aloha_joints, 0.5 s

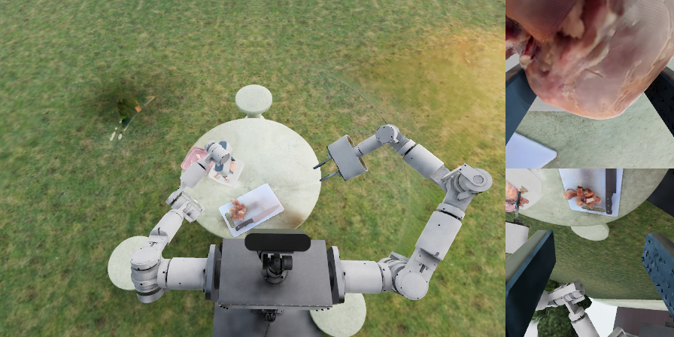R joints 23 59 -17 -73 -30 -72 -87, 435 -216 344, -13 68 -72, -88 -42 -24, 51. L joints -140 -94 134 -64 -30 86 -124, 607 197 101, 24 -20 -95, 96 -11 26, 64. Camera -121 42 1355, 50 3 -87, 2 -100 -2
[-2.446, -1.649, 2.333, -1.109, -0.526, 1.501, -2.171, 0.68, 0.408, 1.027, -0.292, -1.274, -0.530, -1.260, -1.518, 0.54]

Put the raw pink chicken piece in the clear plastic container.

[-2.449, -1.674, 2.360, -1.070, -0.500, 1.479, -2.181, 0.26, 0.408, 1.027, -0.292, -1.274, -0.530, -1.260, -1.518, 0.53]
